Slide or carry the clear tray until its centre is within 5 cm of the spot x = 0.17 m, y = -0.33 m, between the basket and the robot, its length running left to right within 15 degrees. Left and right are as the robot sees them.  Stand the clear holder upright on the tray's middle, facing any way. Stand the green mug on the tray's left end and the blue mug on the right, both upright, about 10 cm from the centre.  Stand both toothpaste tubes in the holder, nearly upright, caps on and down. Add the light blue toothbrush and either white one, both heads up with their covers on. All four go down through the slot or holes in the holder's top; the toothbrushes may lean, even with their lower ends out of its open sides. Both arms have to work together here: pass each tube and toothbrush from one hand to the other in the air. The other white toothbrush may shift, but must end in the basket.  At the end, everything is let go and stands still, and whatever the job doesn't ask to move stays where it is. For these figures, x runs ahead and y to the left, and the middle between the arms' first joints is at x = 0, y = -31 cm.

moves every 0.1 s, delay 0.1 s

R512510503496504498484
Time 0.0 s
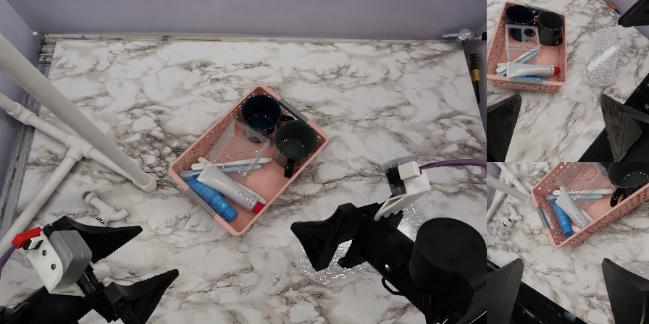C570 R529628280448546572582550528086 L470620267572520566569473432087

R523520505492508496484
R530526507489510494488
R535529509488512493500
R535530510488512493500
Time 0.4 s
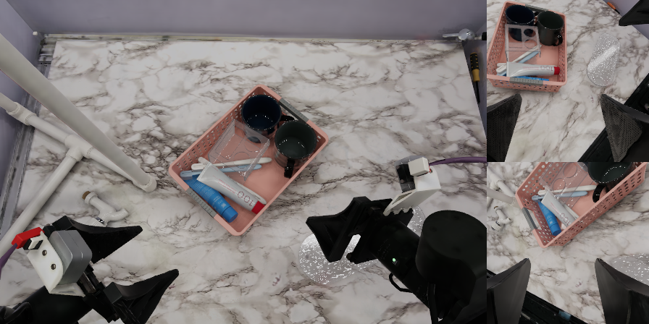C570 R536632282456552573586549518070 L470620267572520566569473432087

R533528509489511494500
R534528509489511494500
R535528510489511493500
R533525510490510493500
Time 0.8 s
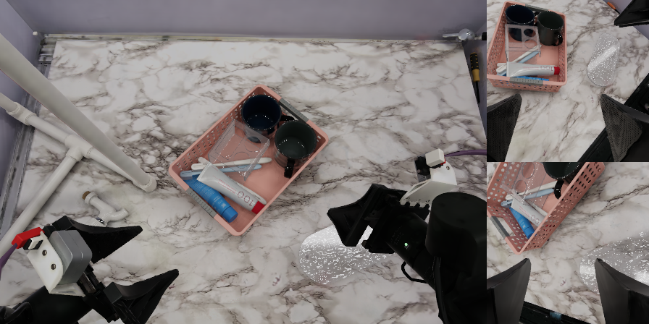C570 R547640285469562572589545499070 L470620267572520566569473432087

R534527510490511493500
R535527510490511493500
R534525510491511493500
R537526511490512492500
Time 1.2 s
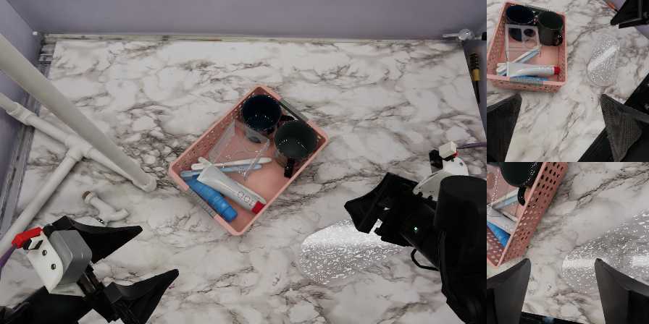C570 R557647288481571568590541483070 L470620267572520566569473432087

R538526511490513492500
R537524510490512492500
R539523511490513492500
R540522512491513492500
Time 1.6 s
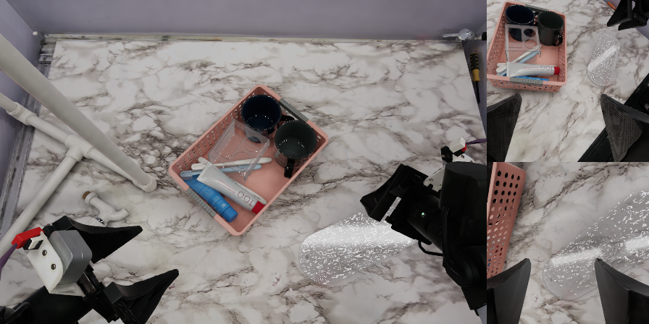C570 R567656291493579561588533466070 L470620267572520566569473432087

R538518513492512492500
R539516515492513492500
R540513518493513491500
R538510518494512492500
